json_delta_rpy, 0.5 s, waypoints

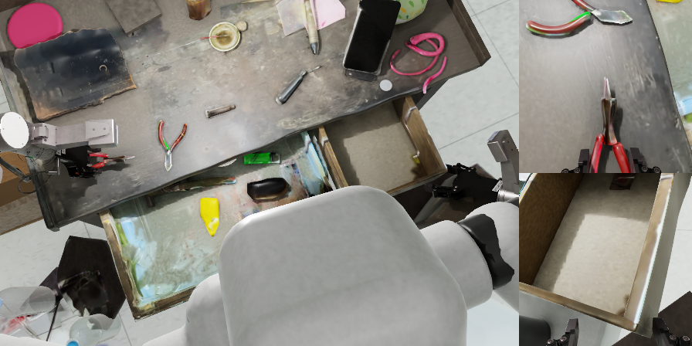R 124 -413 -37, 57 50 -65, 33 -86 -38, 70. L 418 268 42, -9 -30 -95, -96 28 0, 39. Camera 65 40 1050, 20 -8 -98, -37 -93 0

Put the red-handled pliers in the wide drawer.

{"right": {"position": {"x": -0.1, "y": 0.0, "z": -0.1}}, "left": {"position": {"x": 3.1, "y": -1.4, "z": 19.8}, "rotation": {"roll": -0.4, "pitch": -0.4, "yaw": 0.1}, "grip": 0.30}}
